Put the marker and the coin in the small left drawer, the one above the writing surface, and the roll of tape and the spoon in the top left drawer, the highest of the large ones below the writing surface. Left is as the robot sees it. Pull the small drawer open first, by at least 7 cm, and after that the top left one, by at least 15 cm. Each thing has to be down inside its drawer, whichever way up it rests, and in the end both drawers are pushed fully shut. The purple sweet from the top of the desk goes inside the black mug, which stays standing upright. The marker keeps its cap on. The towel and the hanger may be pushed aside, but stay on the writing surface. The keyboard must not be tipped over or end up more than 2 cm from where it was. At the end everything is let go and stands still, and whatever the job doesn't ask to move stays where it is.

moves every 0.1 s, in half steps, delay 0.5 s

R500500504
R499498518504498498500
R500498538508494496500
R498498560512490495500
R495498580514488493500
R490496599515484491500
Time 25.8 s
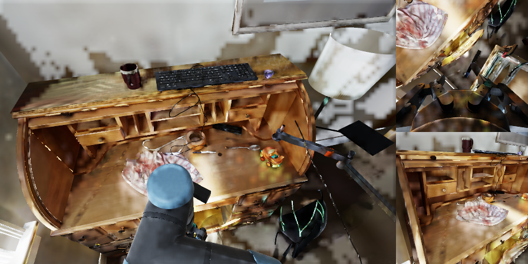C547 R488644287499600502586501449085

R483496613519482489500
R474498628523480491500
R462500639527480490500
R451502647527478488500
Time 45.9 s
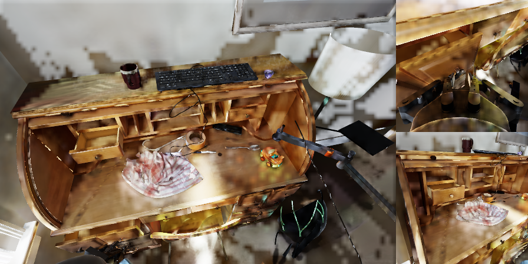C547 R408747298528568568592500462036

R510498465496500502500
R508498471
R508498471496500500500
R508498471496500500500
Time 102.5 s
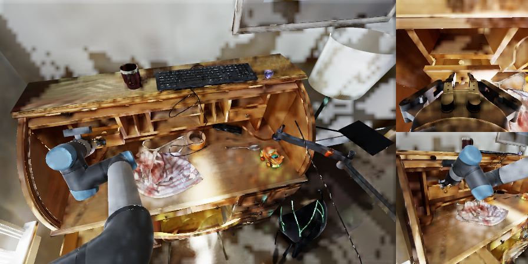C547 R382664390484564575598501520032

R501512514
R503512510
R502512508
R506510494
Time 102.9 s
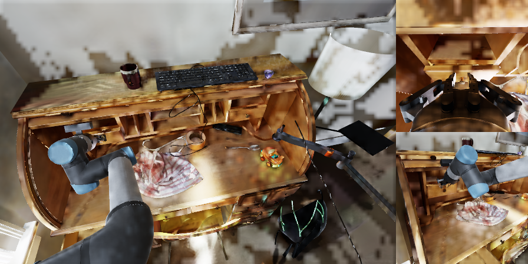C547 R381663395484564575598501520032

R507508482
R508506473
R509500475500500500505
R509496477500500500505
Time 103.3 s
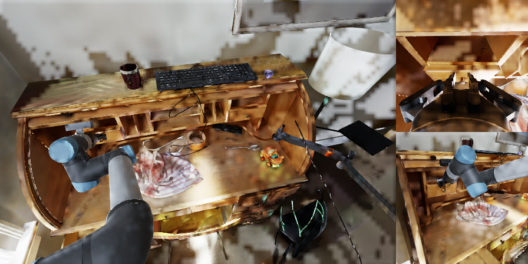C547 R381664396484564575598501520032

R507494480500500500505
R505494482
R505492484500500500505
R507492486
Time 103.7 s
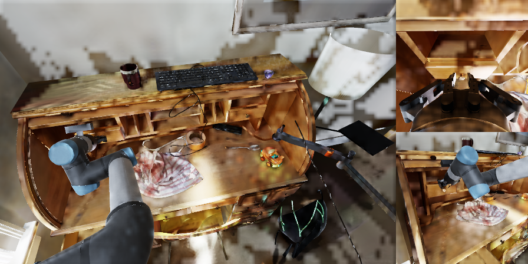C547 R382664393485564575598500520032

R507492486
R505494488
R503492488
R503494490
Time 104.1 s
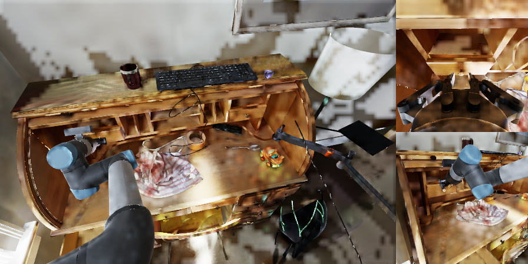C547 R383663389485565575598500520037

R504494492
R504496494
R504496494
R504496494
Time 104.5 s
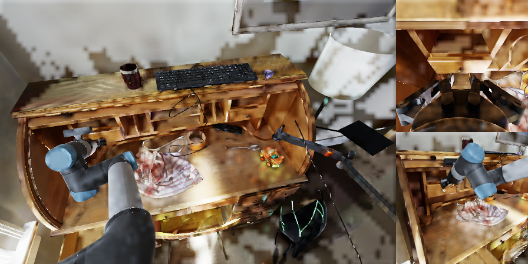C547 R385662387485565575598500520042

R504496494
R502496494
R502498494
R502498496
